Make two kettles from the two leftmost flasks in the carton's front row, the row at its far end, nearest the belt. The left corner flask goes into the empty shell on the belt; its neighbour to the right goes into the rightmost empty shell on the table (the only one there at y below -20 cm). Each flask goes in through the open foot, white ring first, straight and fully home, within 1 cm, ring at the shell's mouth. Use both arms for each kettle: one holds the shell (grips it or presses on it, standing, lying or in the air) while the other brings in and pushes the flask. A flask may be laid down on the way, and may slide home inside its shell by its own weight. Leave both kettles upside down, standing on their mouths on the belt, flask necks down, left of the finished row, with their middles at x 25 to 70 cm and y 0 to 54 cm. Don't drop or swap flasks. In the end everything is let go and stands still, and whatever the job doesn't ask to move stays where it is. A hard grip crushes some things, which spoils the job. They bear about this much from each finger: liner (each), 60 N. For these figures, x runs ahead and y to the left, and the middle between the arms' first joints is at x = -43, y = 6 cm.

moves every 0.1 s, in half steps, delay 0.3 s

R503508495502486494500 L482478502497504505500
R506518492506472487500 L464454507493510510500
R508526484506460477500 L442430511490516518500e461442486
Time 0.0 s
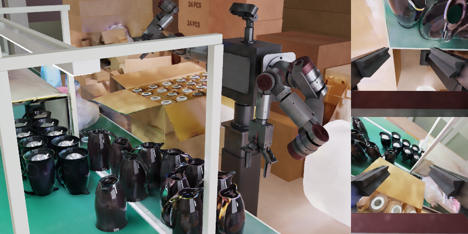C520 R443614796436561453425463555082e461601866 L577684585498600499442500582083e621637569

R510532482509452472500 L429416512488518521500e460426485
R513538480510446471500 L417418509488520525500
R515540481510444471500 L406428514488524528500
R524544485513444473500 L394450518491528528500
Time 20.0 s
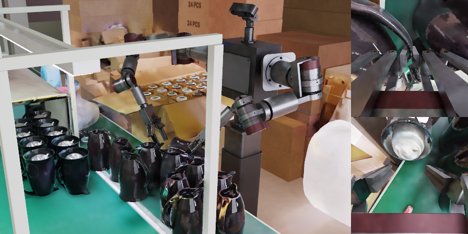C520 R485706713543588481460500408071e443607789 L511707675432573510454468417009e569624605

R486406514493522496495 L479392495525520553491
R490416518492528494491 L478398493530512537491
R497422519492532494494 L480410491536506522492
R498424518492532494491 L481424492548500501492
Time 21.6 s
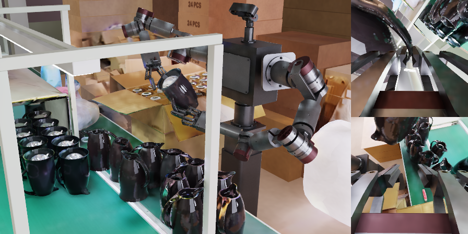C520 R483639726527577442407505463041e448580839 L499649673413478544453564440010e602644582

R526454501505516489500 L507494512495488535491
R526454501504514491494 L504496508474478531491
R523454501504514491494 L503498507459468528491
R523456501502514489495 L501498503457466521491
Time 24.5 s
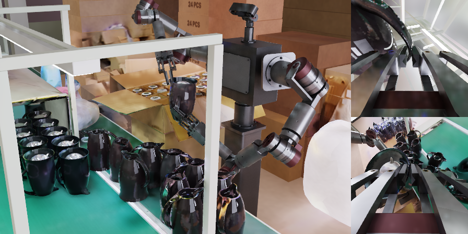C520 R496624694520575437402520493009e453562807 L499647674425444536452508413010e595658601

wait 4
R500498500 L500500500500500500519
R500496500 L500502500500500500519
R500494500 L499500497500500500516
R501494498 L498502496
R501494498 L523522484
R500496500 L550540473
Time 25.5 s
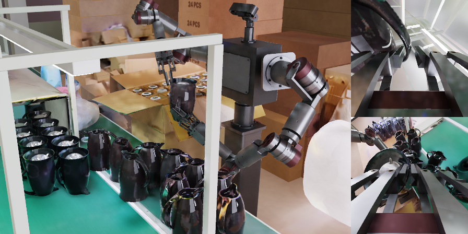C520 R496625694520576438402520493008e453562807 L499647674425444536451509413026e595658601

L553544461505500496500
L546536456511500491500
R494498491500502500493 L527518446524502482500
R487500487500504500493 L509502436537504477500
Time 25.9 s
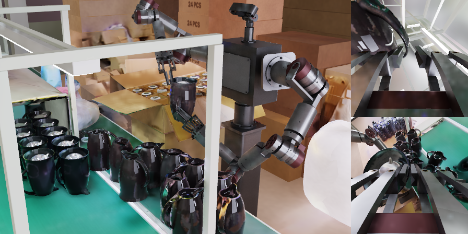C520 R496624694520576438402520493008e453562807 L505651670426443536451510413027e599659599

R478504478501510498493 L492484427546502471500
R470504470501514498493 L479472421553504468500
R464506461500514500493 L474468417557504466500
R461508457498516499493 L473466419555504465500
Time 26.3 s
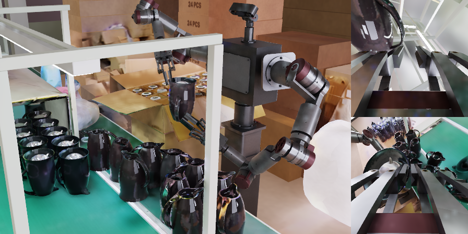C520 R494624692519576438402520496008e454562806 L510652659419447526451534420027e606659593

R460508456499518497493 L469468421557504466500
R457506457501518498493 L468470423557502466500
R457508457501518498493 L459476432557502466500
R458508455500518500493 L450480438557500466500
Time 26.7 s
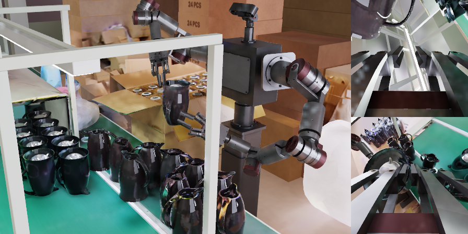C520 R486625685512576436403521507008e455561801 L504646643408462510463575445027e613653584

R458508455500518500493 L442484446555498465500
R460508456501516498493 L436488455558496464500
R460508456499516497493 L433488460558496464500
R460508456499518497493 L433486464557496466500
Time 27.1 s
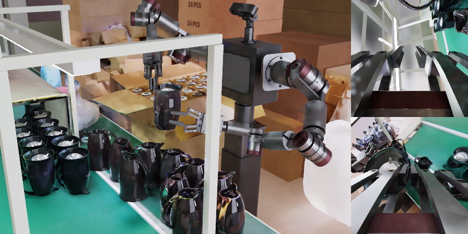C520 R477627675504576435405522520008e457561794 L495642629401485498485597483027e615646577

R459510458501518498493 L444480469558494467500
R460510456501518498493 L456476475558492467500
R460510456501518498493 L480470484557490469500
R460508456500518500493 L495466489556488470500
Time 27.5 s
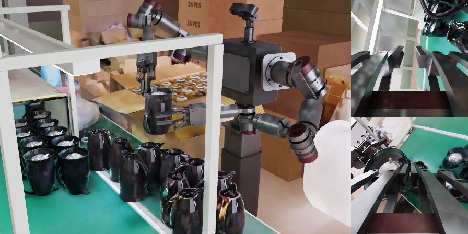C520 R468628666497576435409524533008e459562786 L482641620401514494512596525027e608637574

R460508456500518500493 L509464497557486469500
R460510456501516498493 L519462501557486469500
R461510457501516498493 L524460504557486469500
R465510459501516498493 L525462502557484469500
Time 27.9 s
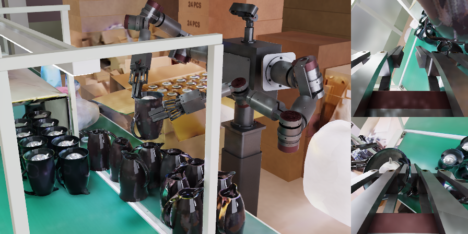C520 R459630657489576436414525545008e463564777 L478637617408539498529572563027e599624573

R474508468501512498493 L524460504557484469500
R479508474499510497493 L522462503557486469500
R490504486498506499493 L521464505555486469505
R501502496 L523466506553486471505
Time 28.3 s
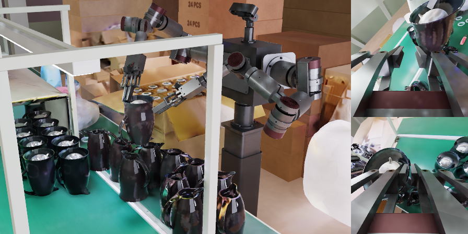C520 R450631649482577438420525554008e468568768 L483631616420559509532531590027e595612573

L518470505544488477505e484482509
L515476503535490480500e486488510
L509488504519496489500
L503494502
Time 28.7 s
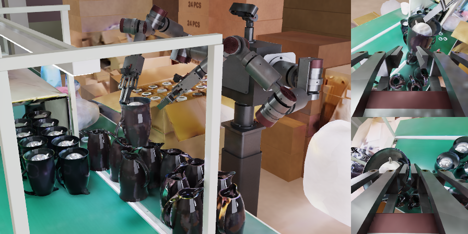C520 R448632647481576439422526557008e470570764 L488624617432568526524487596031e592605574

hold
hold
hold
L476502503
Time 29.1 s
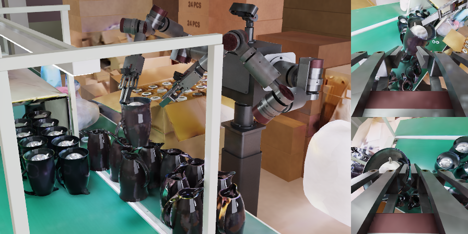C520 R448632647481576439422526557008e470570764 L489622617436569532520474595032e590603575

L454500508
L429498515498500499500
L414496520
L411498525497500501505
L411500525497500501505
L425510522
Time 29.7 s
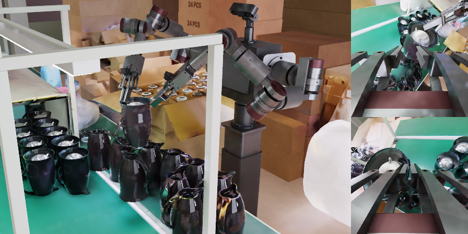C520 R448632647480576438422526557008e470570764 L479622619436570532519474595032e584601581

L438516521
L458524515
L474528514
L484530509500500500483
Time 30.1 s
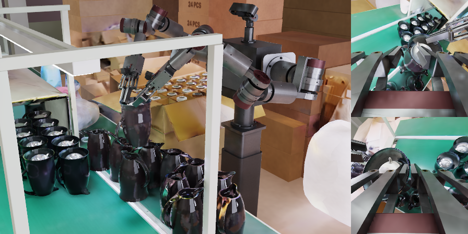C520 R448632647480576438422526557008e470570764 L462624622436570531519475595036e573595593

L493530507500500500483
L498524506500500500481
L499520504500500500491
L500510500500500500483
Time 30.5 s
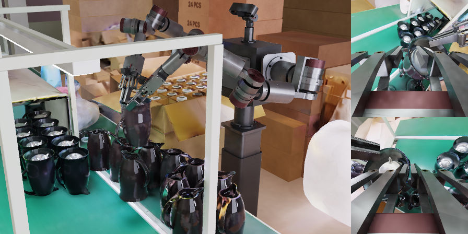C520 R448632647480576438422526557008e470570764 L457629624436570532520475595026e570596597

L500504500501500498487
L500500500500500500491
L500500500500500500491
L500502500500500500491
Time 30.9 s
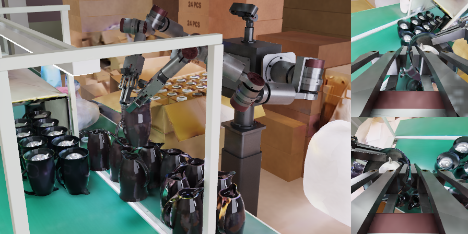C520 R448632647480576439422526557008e470570764 L456631624435570531520476595010e570599597

hold
hold
hold
hold
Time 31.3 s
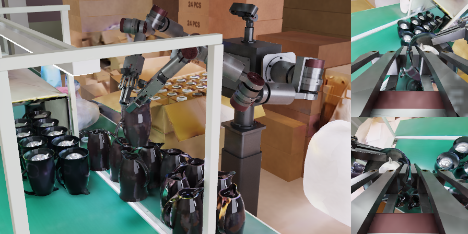C520 R448632647480576439422526557008e470570764 L456631624435570531519476595010e570598597

R500500500500500500528 L500498500
R500500500500500500528
R496500502502500501522 L500496500
R492498504502500501505 L500494500
R492470512 L501494496
R492444519 L502496494500498500492
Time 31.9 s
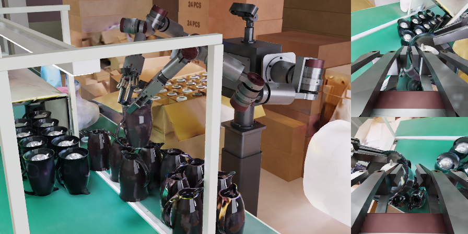C520 R448631646480576438422526557031e470570764 L456632624436570531520476595009e570599597

R488446535503502507500 L507498471500490500492
R487460552505502511500 L510502449500482500492
R481482571508504513500 L518506413500472500492
R472498588508506513500 L524508393500466500492
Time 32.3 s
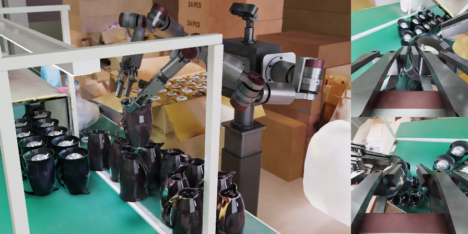C520 R447626648480576439422525557034e471568765 L457632624436570531519476595009e570598597

R467518599510508514500 L528508376499462502492
R462530602510512514500 L530510370499460502492
R458542605511516512506 L531510369500460500492
R457550606512518511506 L531510369500458500492
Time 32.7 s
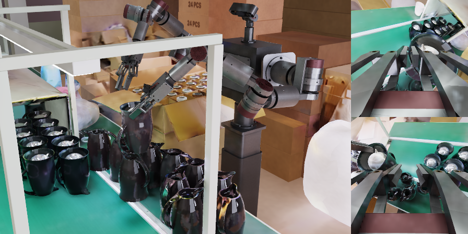C520 R444623664471578444423515561034e468559777 L461633607431570517498475597009e577602587

R463564601514524507507 L530510370500458500492
R467572596514530505500 L531512371498460499492
R475586587518538502508 L530526380500468500492
R481596579519546501506 L530538388500474500492
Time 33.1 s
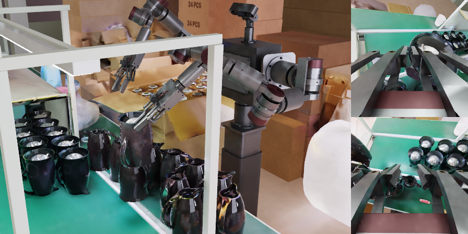C520 R436633686459579455431505572039e466554787 L467635580429570496469474591009e585605579

R488606571523550498509 L529562399500482500492
R491610571524552497506 L526580411500490500492
R496610567522552496509 L521598430
R496604563521550495506 L518610445
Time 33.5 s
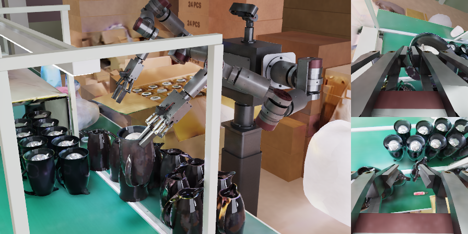C520 R430650703448583479457496590048e468556781 L473641557431570480450474583009e590608575

R500574543515532496500 L512616467
R502546526509516497500 L510618482
R501518510504508498500 L506602494
R501506503 L504584498e508546510
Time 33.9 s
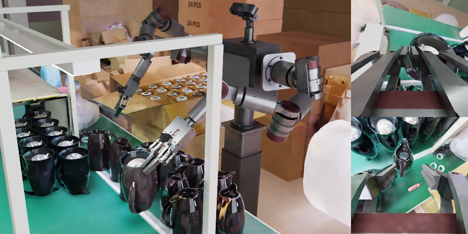C520 R428670716449585510492483598056e470568765 L476661544432570478448474581009e597618572

L503546499e502530508
L501516503
hold
hold
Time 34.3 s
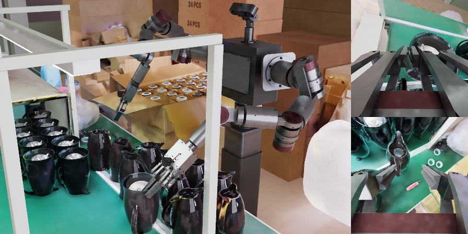C520 R428674718451586515497481598056e470572762 L478679542432570478447475581009e600627573

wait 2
R497500501 L498514499
R494502501 L498528499
R481508504 L500542500
R466514504 L502550501
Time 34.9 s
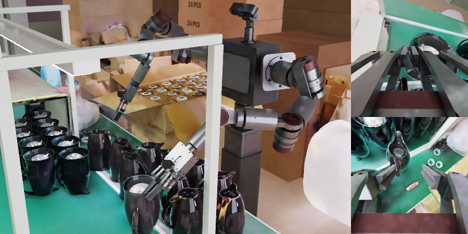C520 R428674718451586515497481598056e470572762 L477681542432570478447474581009e600628573

R445524506501502503500 L502550501
R432530507 L500544500
R431536509 L500534500
R436540510 L502528501
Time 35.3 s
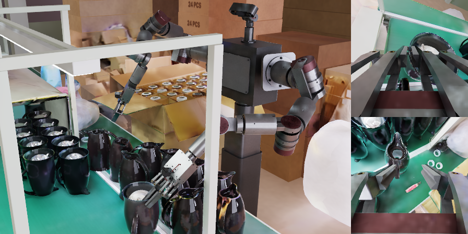C520 R423676719451585516497480598056e468574762 L477689542432570478447474581009e600631575

R448542509 L502516501500498500527
R461542508500504500500 L502508501500498500527
R477536506500502500496 L502504497498502499522
R488534504 L503502495498502499505
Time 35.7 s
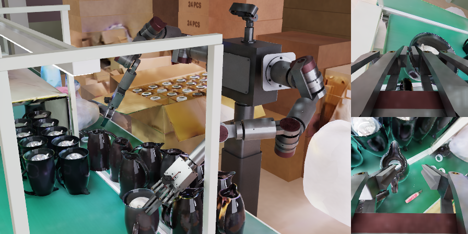C520 R410683720450585516497480598056e464581763 L477695542432570478447474581011e600634576

R494524501500500500460 L504474493
R499516502500500500460 L504448493
R499508502500500500460 L503442492
R497502501500500500478 L502450494
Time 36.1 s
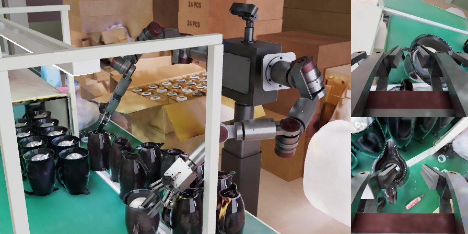C520 R406690721450585517498480598048e462587762 L477694542432570477447475581034e600634576

R498500499500500500490 L502474497
R500502500500500500490 L501492498
R499502502500500500490
R499500502
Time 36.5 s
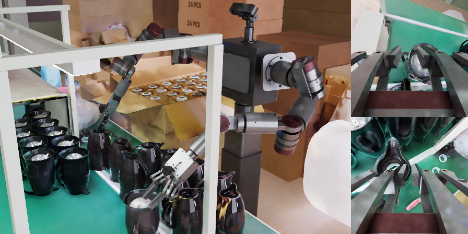C520 R405691721450585516498481598011e462588762 L478685541432570477447475581034e601630574

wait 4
R502480501 L497486529498510499500
R500460500 L495474557495520497500
R504432498499496504490 L492458584492528494500
R507412497501492510490 L489450599490534493500
R511388495500486514490 L487444609489538495500
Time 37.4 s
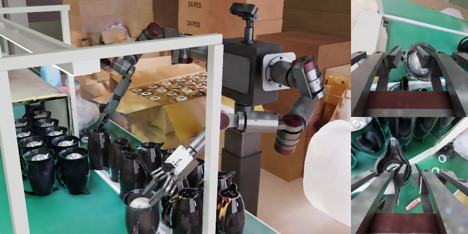C520 R405689721450585516498480598011e462586762 L478683545432570480451476584034e601629573

R516376494500484517490 L488442615489538495500
R518366495501480520490 L486442618490538493500
R519362493503478521490 L486440618490540493500
R524370482501476520490 L488440622491538496500
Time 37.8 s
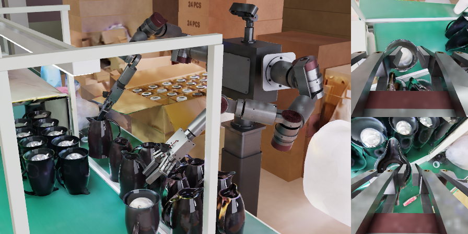C520 R408671720443581513492479598011e465573766 L476673565431572492473485595034e598625573

R530384470499472519490 L491442621491534499500
R535414444499468512490 L495446622492530502500
R543436423499464504490 L497450623492526504500
R550464401498462499490 L501454624493524507500
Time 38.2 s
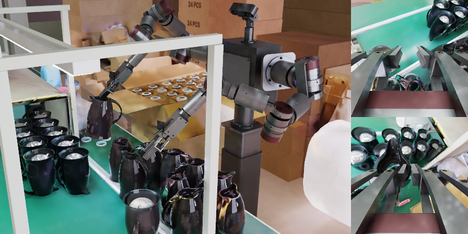C520 R412646719431573504480475595011e473557773 L474662589434575505499493600034e591618576

R554480384498458496490 L505456624494522508500
R557490379497458493490 L505456624494522508500
R557492379497458493490 L505456624494522508500
R557494379497458493490 L505456624496520509500e463494538
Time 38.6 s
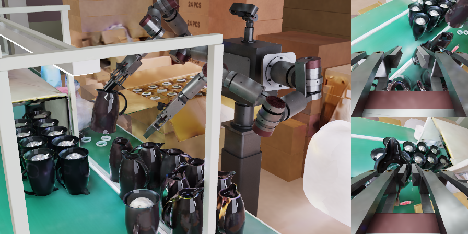C520 R422635702431571485455474586011e478552774 L474652615434573514519498598034e585614580

R559494380497458493490 L505456624496522509500e459492543
R556494388497460493490 L504460623494522508500
R552496395498464492490 L504460619494520508500
R533498433499478494490 L505464600497516508500
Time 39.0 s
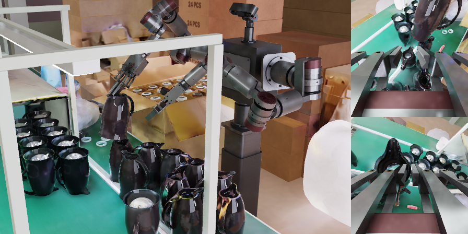C520 R433633676442573464429477567011e478556770 L475644640432570521533503594034e578612586

R518502466499492497490 L505470583498514506500
R506500487 L503484546498508503500
R502500497 L502496516
R502500501
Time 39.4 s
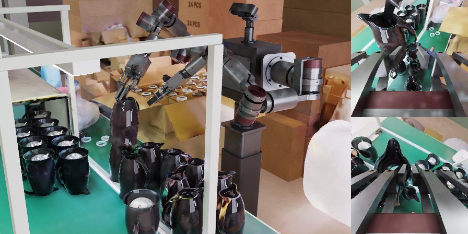C520 R442632659454575452416480550011e477562765 L476636662432567529544507589034e572609594

hold
hold
hold
hold
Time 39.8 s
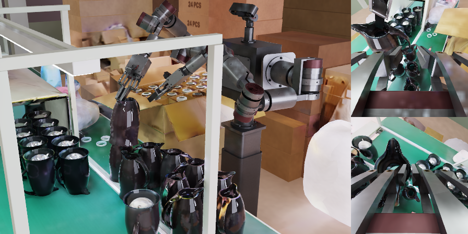C520 R442632658454575452415480550011e478562764 L476634666432566530547509588034e570608596

L489512505
L480524508
L471538514499500502500
L464546517
L464550521499502502500
L464548521
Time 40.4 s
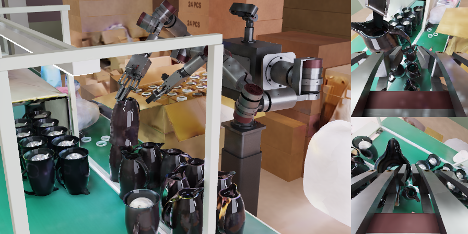C520 R442632658454575452415480550011e478562764 L473637667431566529546509588034e570609597

L466544518502500501493
L469538518502500501493
L473532515500502500488
L476526515498502499492
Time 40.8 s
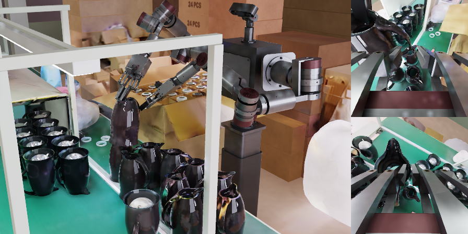C520 R442632658454575452415480550011e478562764 L466646670430565529546510588034e568614601

L481520511500500500491
L485516512500500500495
L493510507501500498481
L498504503500500500483
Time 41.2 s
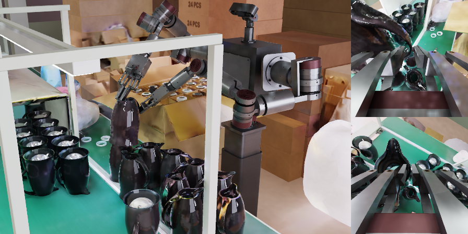C520 R442632658454575452415480550011e478562764 L459652673430565530547510588021e566616606

L500500500500500500489
L502500501500500500489
L500500500500500500489
hold
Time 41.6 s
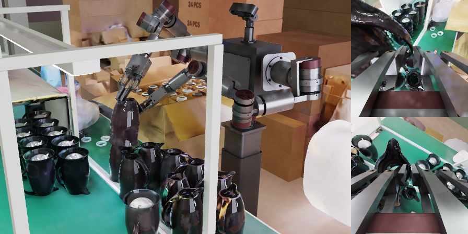C520 R442632658454575452415479549011e478562764 L458654673430565529546511588012e565617607

hold
hold
hold
L500500500500500500514
L500500500500500500509
L500500500500500500507
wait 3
L495504504501498503500
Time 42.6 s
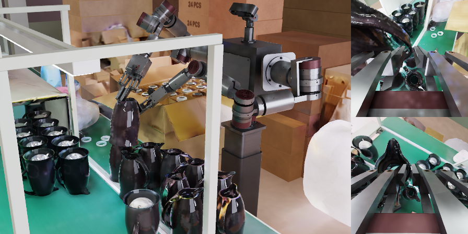C520 R443632658454575452415480549011e478562764 L458654673430565529546511588020e565617607

L493506507501498506500
L490508508500498507500
L490510508501496510500
L494506506501498506480
L499506502500502500480
L502502501500500500489
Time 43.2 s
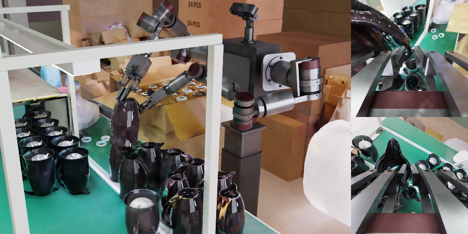C520 R442632658454575452415480549011e478562764 L456655674427563529545511589020e566619608

L502500501500500500489
L500502500500500500489
hold
hold
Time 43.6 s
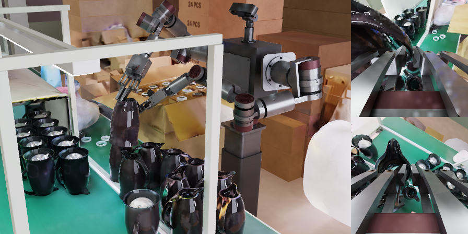C520 R443633658454575453415480549011e478562764 L455655675425560528544513589012e566621608

hold
hold
R500500500500500500514
R500500500500500500508
R500500500500500500506
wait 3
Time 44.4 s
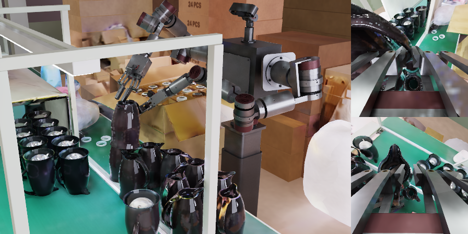C520 R443632658454575452415480549019e478562764 L456656675426561528543511589011e566621608

R502486504
R506470506
R508460532498490499500
R509458559498480496500
R497470587496472495508
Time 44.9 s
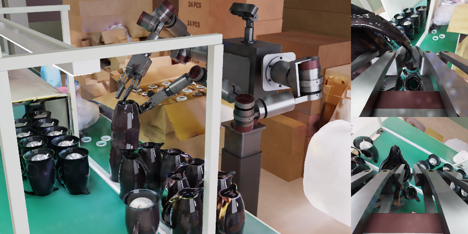C520 R443630658454575452415480549019e477561766 L456656675426561528543512589011e566621608

R494488602496464492508
R490502619494458491512
R490510626493458488508
R490514629495458487512
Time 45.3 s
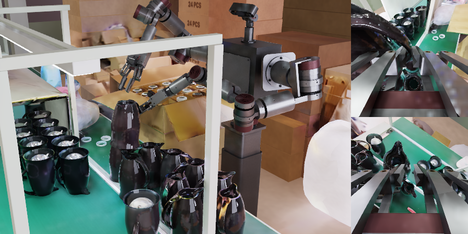C520 R446625671466576444407482533023e468556784 L456656675426561528543512589011e566621608

R493516628495460487508
R495522629499464487506
R500524628502464489500
R506524627504466493500
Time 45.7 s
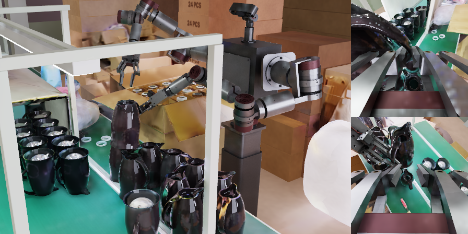C520 R445627696491575435401487498037e452564816 L456656675426561528543512589011e566621608

R509524627506468494500
R510524625508466496500
R510524625508466496500
R512524626508466496500
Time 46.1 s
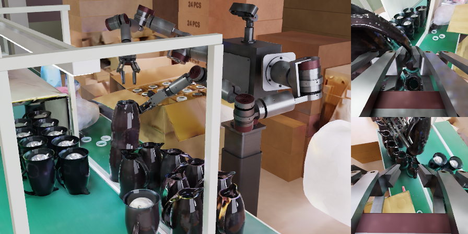C520 R447632722513577437405491469040e449578838 L456656675426561528543512589011e566621608

R513524624508466496500
R513526624509466497500
R513526624508466498500
R519532619507464500500
